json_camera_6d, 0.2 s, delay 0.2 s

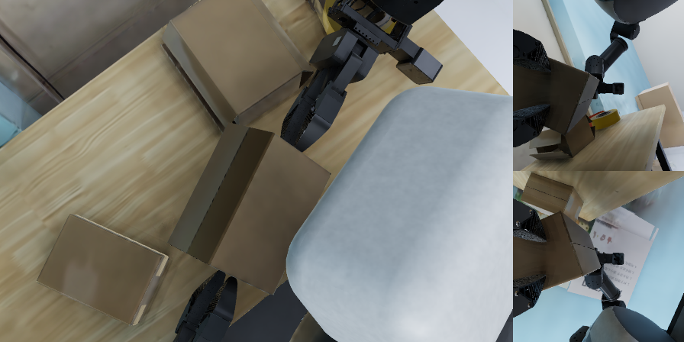R 48 -33 888, -49 86 -15, 33 2 -94, 42. L -41 139 859, 46 -87 15, -33 -2 94, 44. Camera 1048, 0 -16 -99
{"right": {"position": [0.048, -0.033, 0.888], "rotation": [0.804, 0.514, 0.299, 0.334, 0.025, -0.942], "gripper": 0.042}, "left": {"position": [-0.041, 0.139, 0.859], "rotation": [0.820, 0.485, 0.302, -0.335, -0.020, 0.942], "gripper": 0.044}}

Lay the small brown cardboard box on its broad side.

{"right": {"position": [0.041, -0.028, 0.885], "rotation": [0.769, 0.617, 0.170, 0.250, -0.045, -0.967], "gripper": 0.042}, "left": {"position": [-0.045, 0.132, 0.856], "rotation": [0.888, 0.411, 0.206, -0.238, 0.026, 0.971], "gripper": 0.042}}
